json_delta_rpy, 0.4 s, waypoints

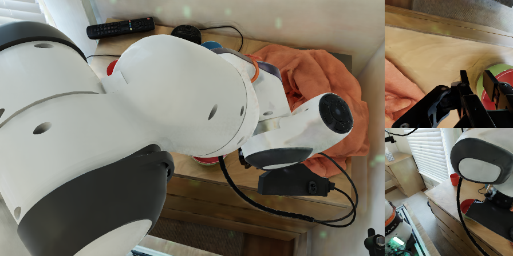R 323 -266 107, 2 24 -97, -29 93 22, 26. Camera 2 -202 957, 40 11 -91, 27 -96 0

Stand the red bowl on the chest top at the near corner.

{"arm": {"position": {"x": 90.1, "y": 64.6, "z": 4.6}, "rotation": {"roll": 1.9, "pitch": 5.7, "yaw": 20.6}}}
